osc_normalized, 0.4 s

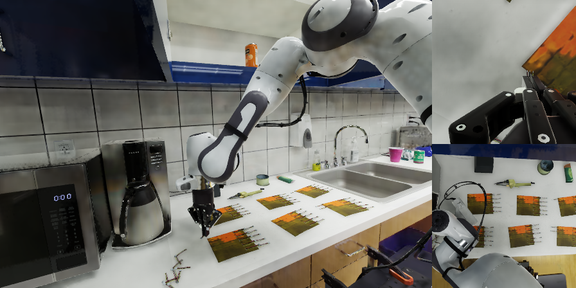R 494 311 40, -2 0 -100, -81 -59 2, 5. Camera -46 487 424, 91 -39 -13, -40 -91 -5

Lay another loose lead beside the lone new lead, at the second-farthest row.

[0.080, -0.364, 0.000, -0.005, -0.008, -0.079, 0.99]
